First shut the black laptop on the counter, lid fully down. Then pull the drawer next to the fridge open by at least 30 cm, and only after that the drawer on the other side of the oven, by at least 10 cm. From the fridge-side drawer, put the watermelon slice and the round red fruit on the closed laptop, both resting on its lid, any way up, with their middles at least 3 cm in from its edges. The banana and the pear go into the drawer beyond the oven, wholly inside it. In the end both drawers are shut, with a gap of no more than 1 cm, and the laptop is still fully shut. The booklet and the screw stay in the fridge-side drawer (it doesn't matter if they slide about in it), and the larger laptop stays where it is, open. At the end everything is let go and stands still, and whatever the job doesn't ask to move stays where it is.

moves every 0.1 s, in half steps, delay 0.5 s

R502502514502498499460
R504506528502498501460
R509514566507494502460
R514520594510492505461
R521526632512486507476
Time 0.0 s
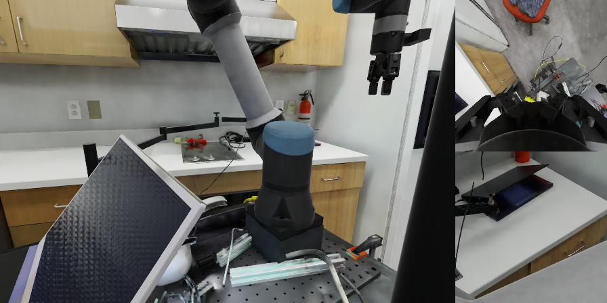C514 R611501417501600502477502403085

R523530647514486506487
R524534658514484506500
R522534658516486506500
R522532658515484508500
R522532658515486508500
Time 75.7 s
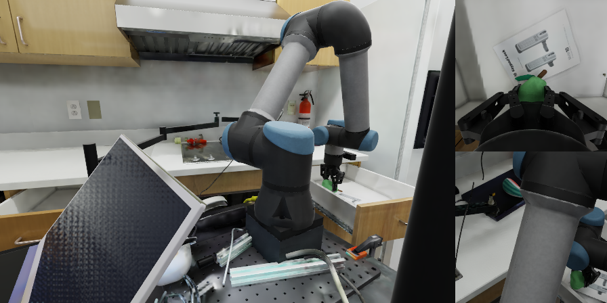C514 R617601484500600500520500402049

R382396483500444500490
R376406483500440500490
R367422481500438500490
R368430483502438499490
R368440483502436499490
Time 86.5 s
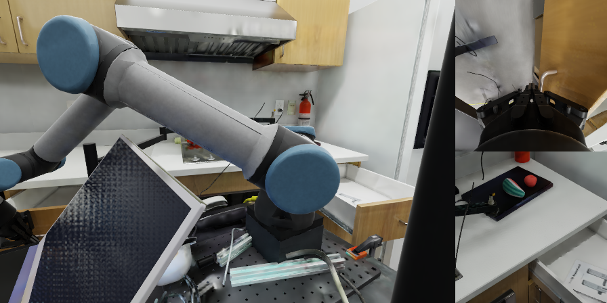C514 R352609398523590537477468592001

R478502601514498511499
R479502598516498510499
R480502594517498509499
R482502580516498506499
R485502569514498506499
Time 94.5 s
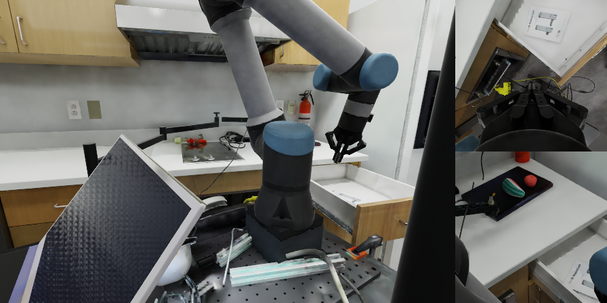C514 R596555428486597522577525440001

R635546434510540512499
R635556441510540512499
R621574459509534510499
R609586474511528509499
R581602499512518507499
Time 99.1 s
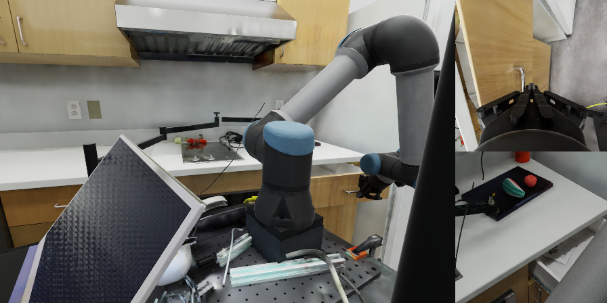C514 R647610485486579560519561423001

R483504570
R488504543
R490504530
R496504514
R500504506
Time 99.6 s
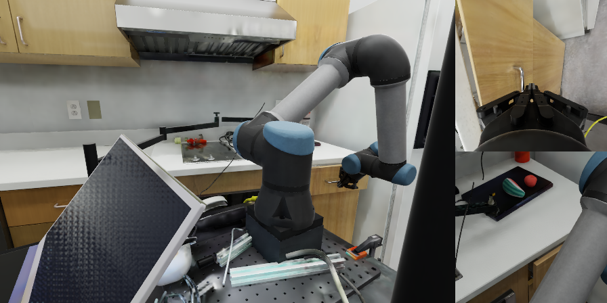C514 R640610512485577562518564425001

R500504500
R500504500
R499504498
R499504498
R500504500
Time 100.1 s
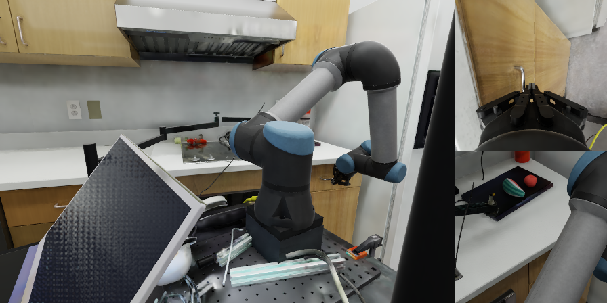C514 R639610519485577562518564425001

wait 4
R503496489
R506492477
R513478452500500500540
R518466434500500500540
R524438411493500498540
R525418403486500496540
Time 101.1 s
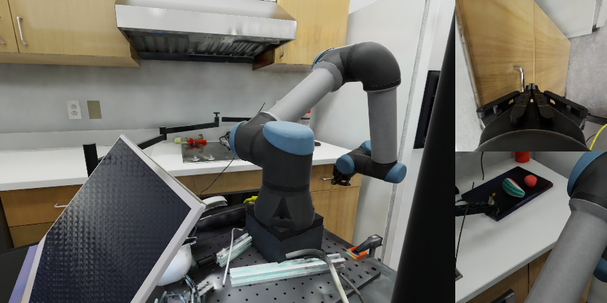C514 R639611518485577562518564425001

R526408407482500495540
R523414416484500494540
R519430432486500496534
R514440443488500495522
R510460464493500498510
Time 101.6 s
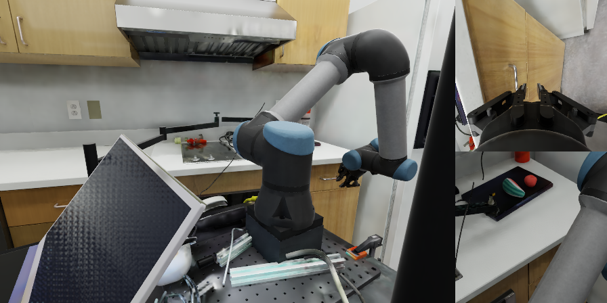C514 R642602503485580559519561423039

R507470475495500497500
R503484489
R500488494
R499494498
R499494498
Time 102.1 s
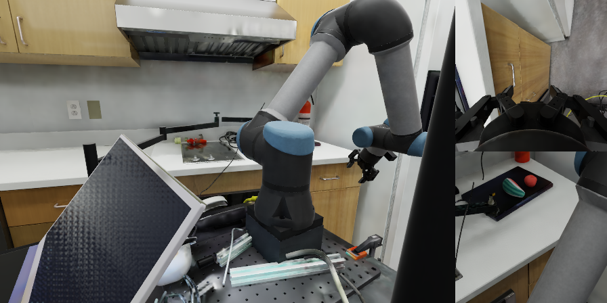C514 R646588488488586550520551417085

R500494500
R500494500
R502496499
hold
hold
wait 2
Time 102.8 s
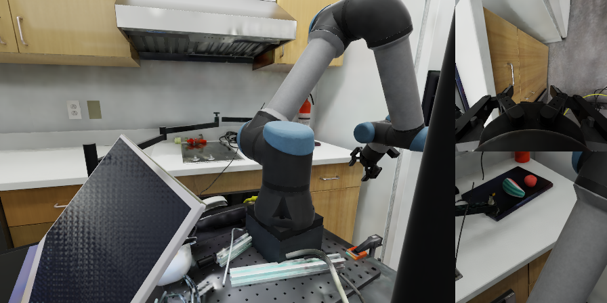C514 R647586487488586549521550416085

hold
hold
hold
hold
hold
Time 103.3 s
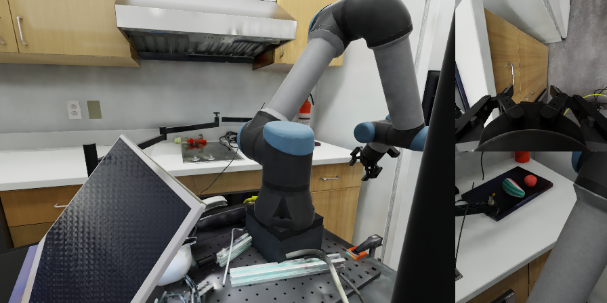C514 R647586486488586549521550416085

hold
hold
hold
hold
hold
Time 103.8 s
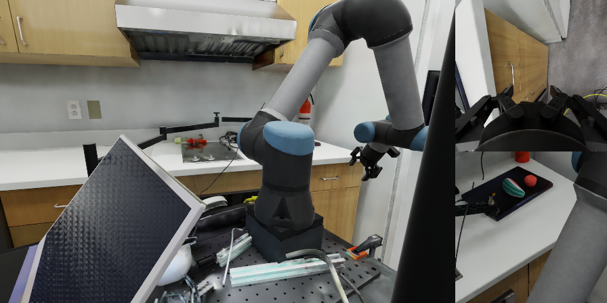C514 R647586487488586549521550416085

done
